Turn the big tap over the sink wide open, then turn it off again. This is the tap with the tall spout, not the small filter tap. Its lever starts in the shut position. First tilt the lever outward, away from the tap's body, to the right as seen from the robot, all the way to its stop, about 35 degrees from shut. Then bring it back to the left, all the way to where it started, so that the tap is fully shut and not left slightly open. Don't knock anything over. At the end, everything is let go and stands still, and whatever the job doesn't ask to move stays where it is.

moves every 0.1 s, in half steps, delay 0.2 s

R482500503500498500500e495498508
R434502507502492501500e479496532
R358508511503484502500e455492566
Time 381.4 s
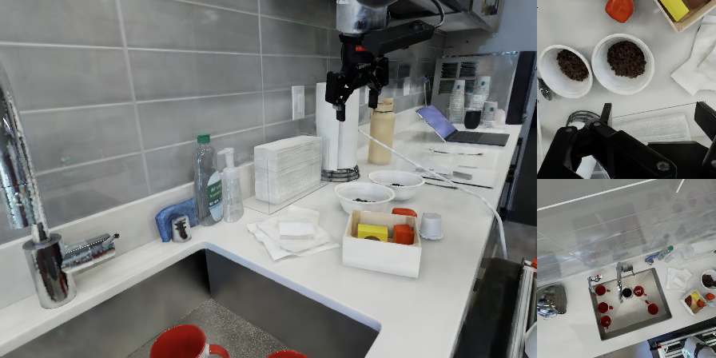C519 R552527415510596526414522455088e603424303

R269518504503476507500e421494601
R186536481501470510500e382502631
R253538484500478507500e399504609
R220558451495476511500e373520613
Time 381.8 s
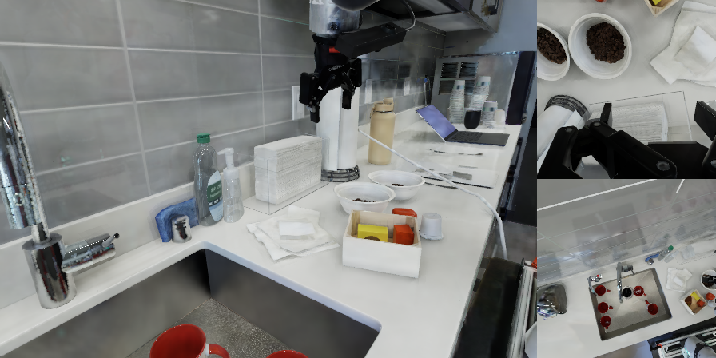C519 R526527413504595530419521445088e597424310

R190574409491472513500e351536606
R258558425492480512500e381534581
R233574376489478514500e362550573
R233584342485476516500e355562559
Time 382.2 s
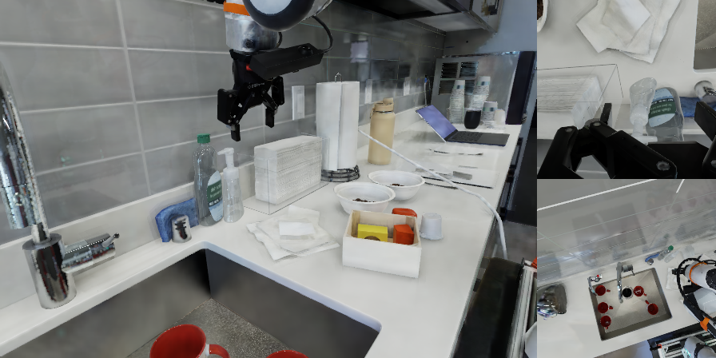C519 R484536400495596528428515433088e581426322

R298564377488482511500e387552542
R307570357485484512500e387560532
R336562366485488512500e398558522
R369550389486492510500e418550516
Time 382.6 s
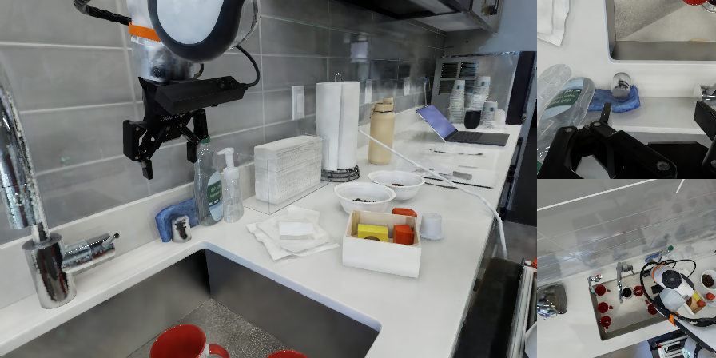C519 R452547377486597521436507424088e564433329

R414532430491496506500e445536512
R452514474495500504500
R476502504
R486496510
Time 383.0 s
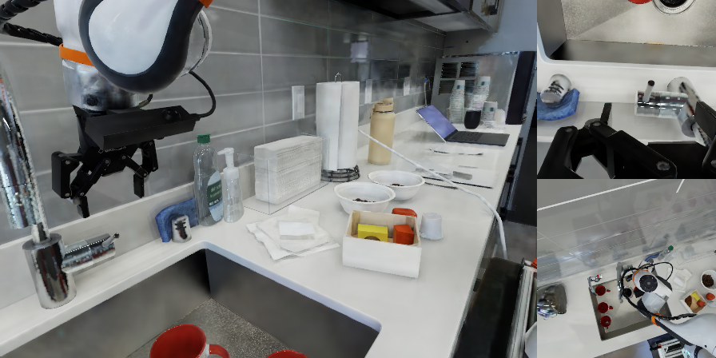C519 R438554361482597515440501420088e554438331

R492496509
R494498506
hold
hold
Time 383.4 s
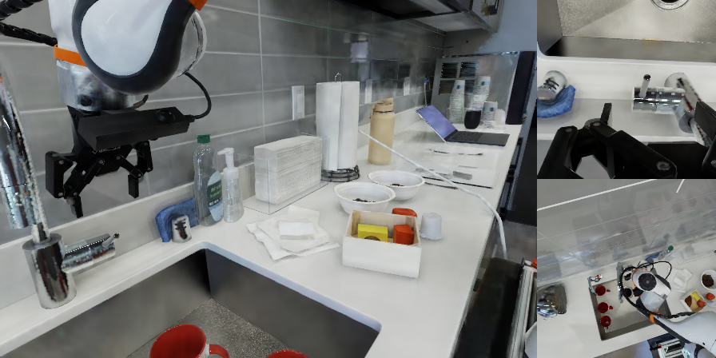C519 R436553363481597515439500421088e553439331

hold
hold
hold
hold
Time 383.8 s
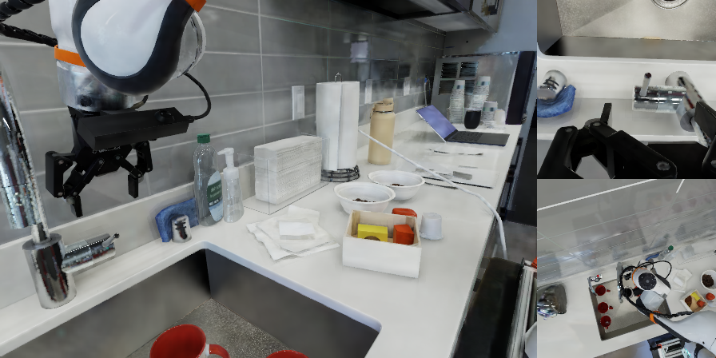C519 R436553363481597515439500421088e553439332

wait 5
R502528501500502500478
R503554499500504500478
R503570499500502500461
R505574503501500498472
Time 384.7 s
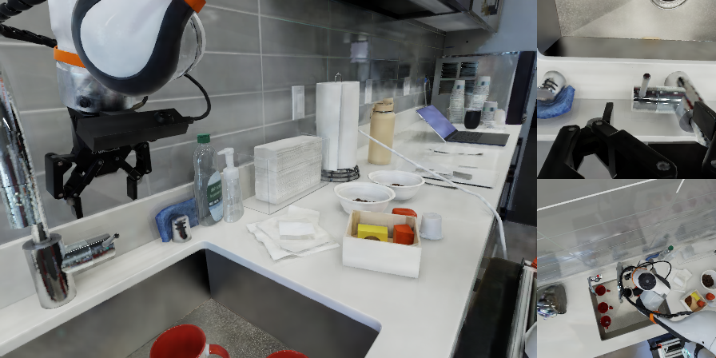C519 R436555362481597514438499422075e552440332

R506564506503500499463
R506550506506500499473
R506536506504498500474
R506526506504494500484
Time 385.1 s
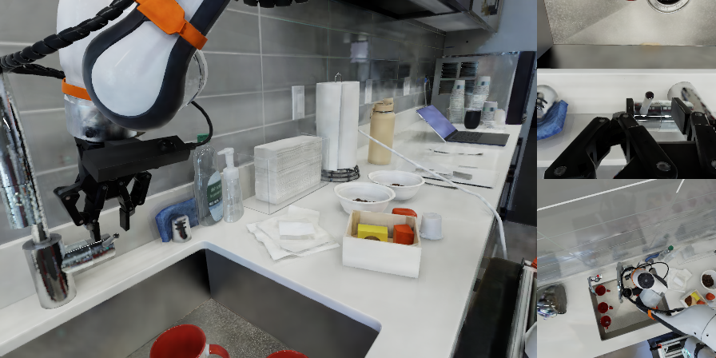C519 R436565362481597513437498422036e548444334

R508516510501490503494
R509510515500486504500
R513508525496476507500
R516510527492468509500
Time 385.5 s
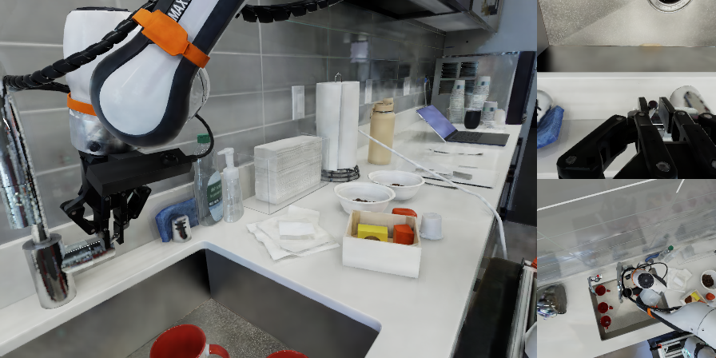C519 R435568363479597512438497421019e547445337

R515514529488462511500
R515516531487462513500
R514514523489470510500
R512514522492474509500
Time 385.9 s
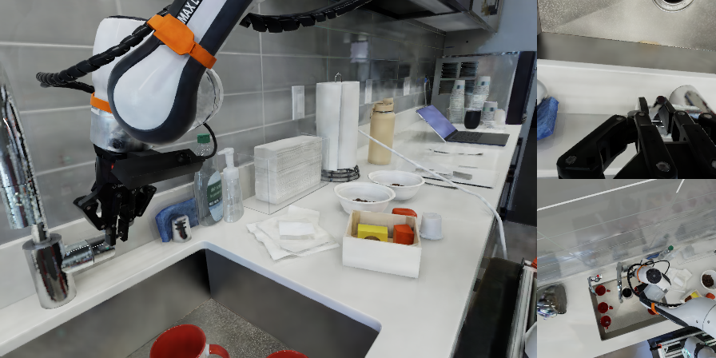C519 R435569367473596502451488413019e550447343

R509512515493474507500
R509512513494476506500
R509514515494478506500
R507514519494478506500
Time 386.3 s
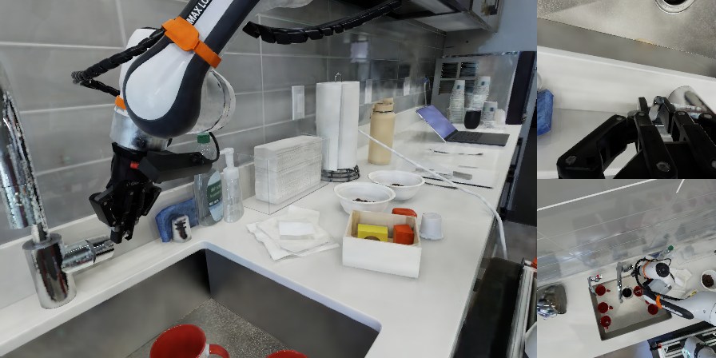C519 R435570370468595494462481409019e552449350

R508514517498484503500
R508514517499488502500
R508512517501492498500
R510510514501494498500
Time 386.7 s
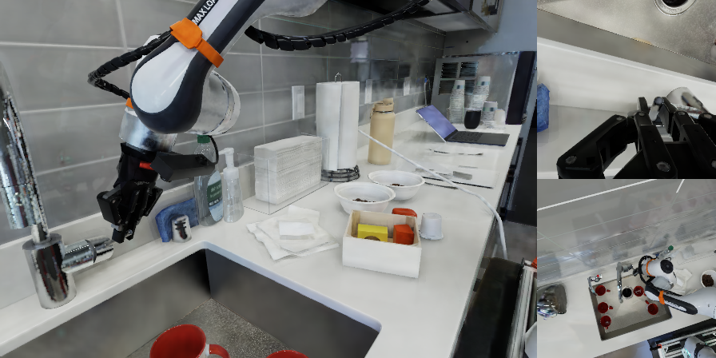C519 R435571371466593489469478408019e554451355

R510510514
R511508512
R511508509
R511508509
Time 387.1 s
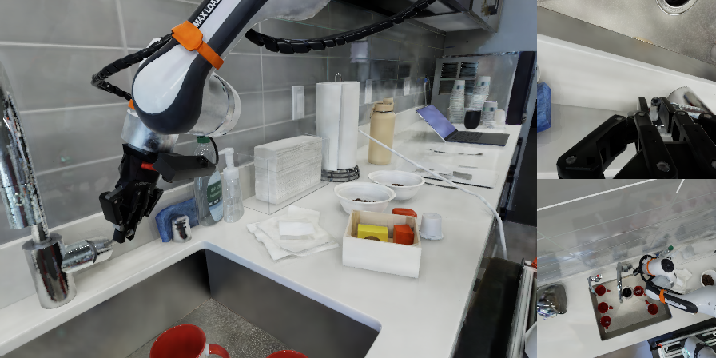C519 R435571372465593489469477408019e554451356

R511508509
R511508509
R511506509
R512506508
R510504506
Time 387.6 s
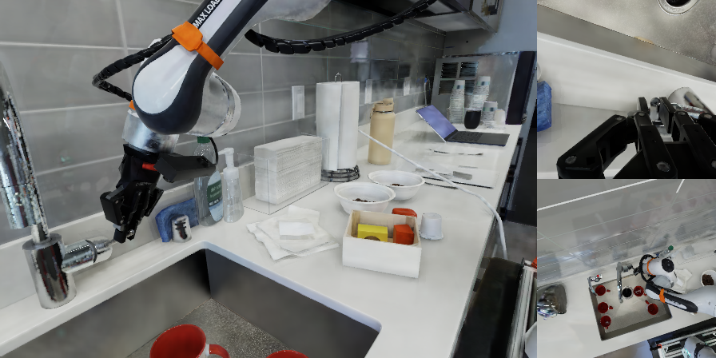C519 R435572373465593489471478407019e554452356

R509504504
R508504503
R508504503
R508504503
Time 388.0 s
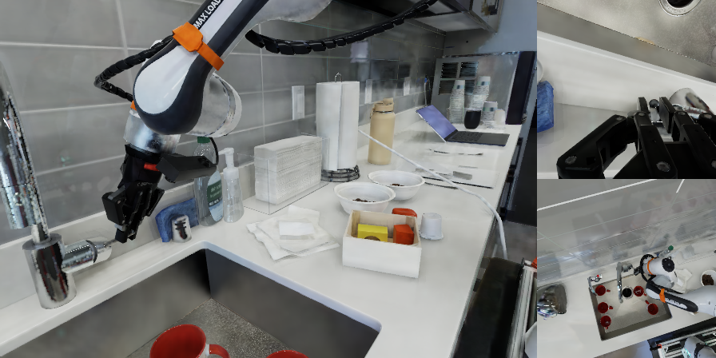C519 R435572373465593488471478407020e554452356

R508504503
R508502503
R507502504
R507502504
R507502504
R505502503
R505502503
R505502503
R505502503
R505502503
R507498493505506496500
R506494483507512493500
R508490472512524489500
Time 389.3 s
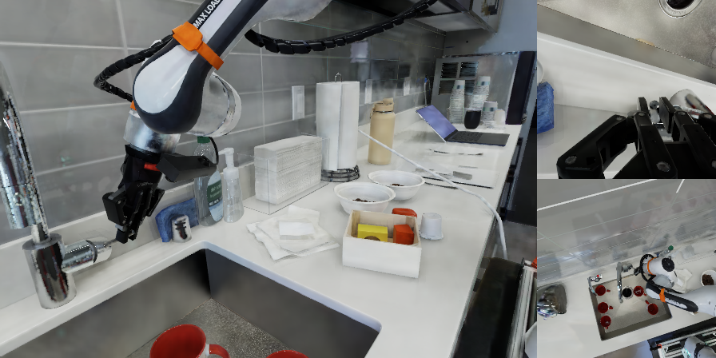C519 R436572373466593488471478407020e553451355

R509484463516534486500
R505476456519538486500
R502470449519538489500
R500470452514526493500
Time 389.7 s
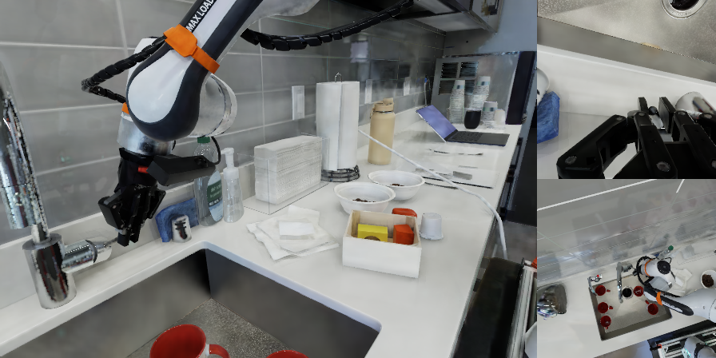C519 R437573372472596498458486410020e550449349

R495470452513524494500
R493474452512522496500
R492478457511520498500
R487480454510518499500
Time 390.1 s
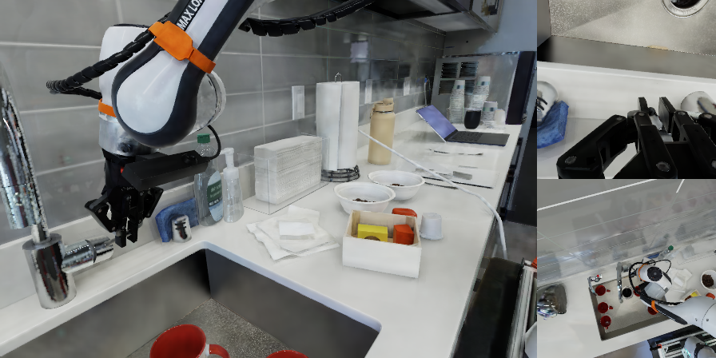C519 R438571369479597508445495416020e548446340

R484482454508516498500
R480486456506512502500
R478488457503506502500
R476490460
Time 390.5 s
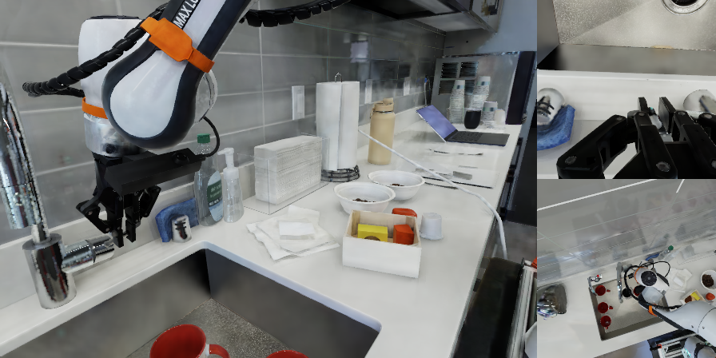C519 R438570366483598514439500421020e547445336

R474490462
R476492463
R475492465
R475492465
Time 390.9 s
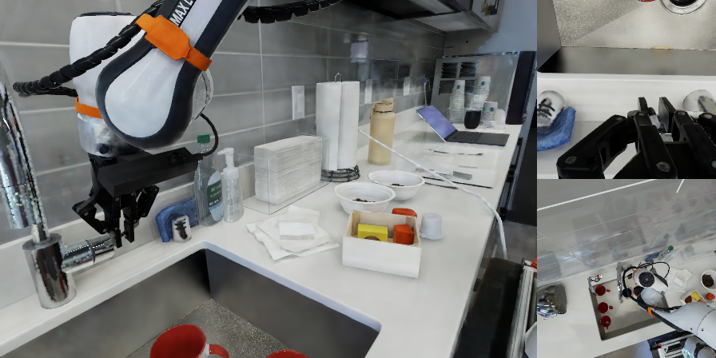C519 R438569366484598514438501422020e547445334

R475492465
R477492466
R481494474
R487498487
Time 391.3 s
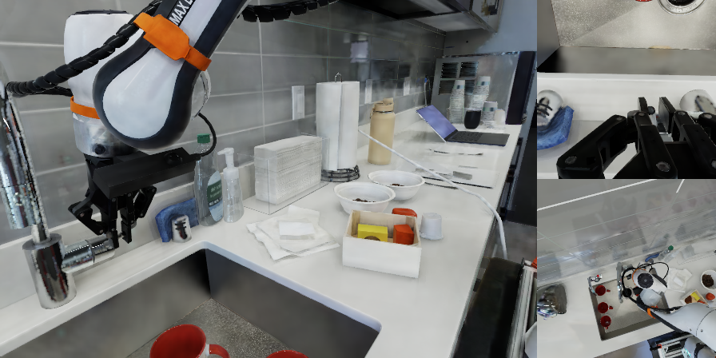C519 R437569363483597515438501422020e546445334

R494500498
R496500500
R496500500
R496500500
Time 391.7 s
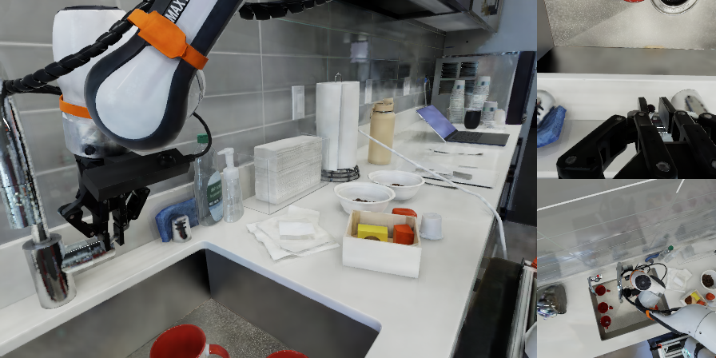C519 R436568362482597515438501422020e546445333

R496500500
R496500500
R496500500
R496500500
R496502500
R497502498
R497504498
R498504496
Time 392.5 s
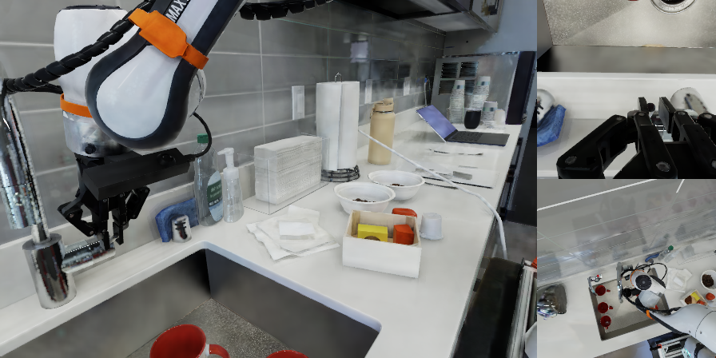C519 R435568362482597515437500422020e546445333

R500498500500500500540
R503492502500500500540
R512446500500500500540
R523402501500502496540
R531408508502502494540
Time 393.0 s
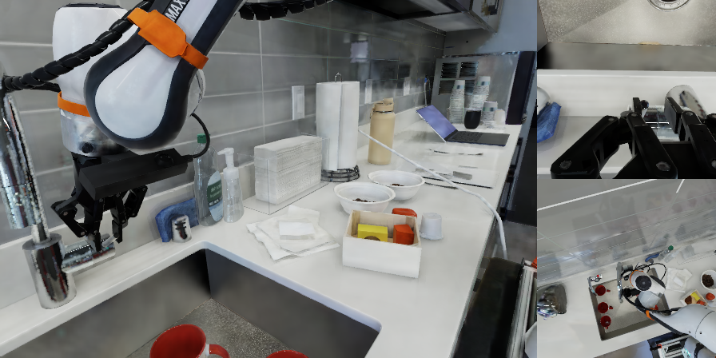C519 R433566360479597514438498421041e547444333

R538434510501502491538
R541470510499502490529
R542498508498500489519
R544512509497500486510
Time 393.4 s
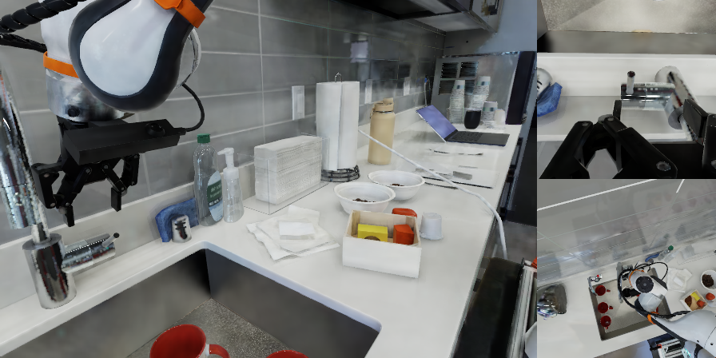C519 R431554360476596516438497422078e551441331

R542512508497500486500
R535504508498500489500
R523496505
R513492501
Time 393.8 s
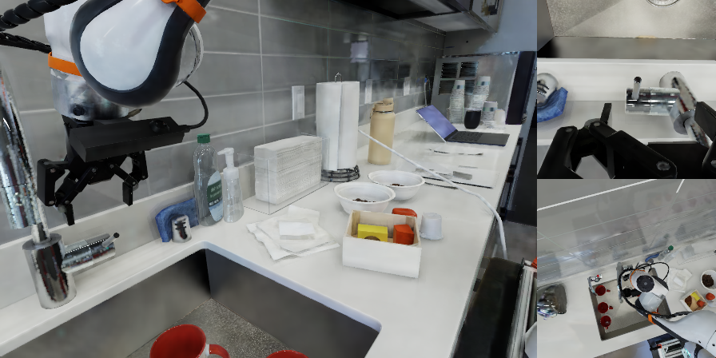C519 R435556361480597515438499422088e552440331

R507494500
hold
hold
hold
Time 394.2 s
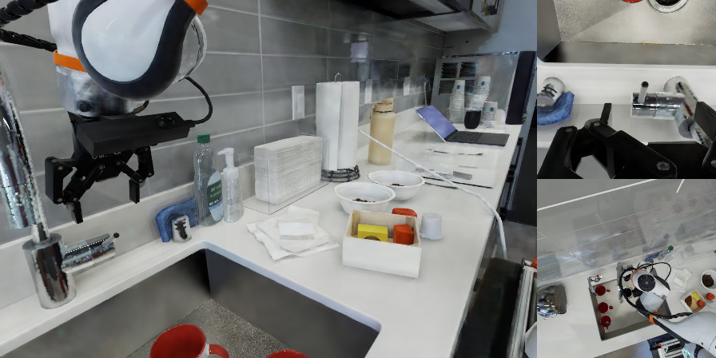C519 R437555361482597514438500422088e553439331

R497502501
R494502501
R494502501
R496502500
R496502500
R496502500
R496500500
R494500501
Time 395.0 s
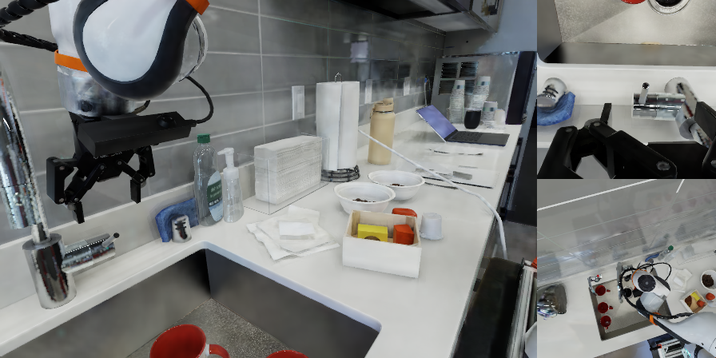C519 R437555361482597515438500422088e553439331

R494500501
R494500501
R494500501
R494500501
R494500501
R494500501
R496502500
R497502501
R497504501
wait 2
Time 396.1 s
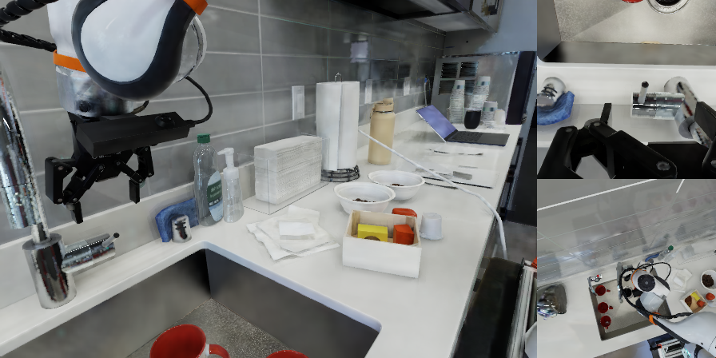C519 R437555361482597515438500422088e553439331

done
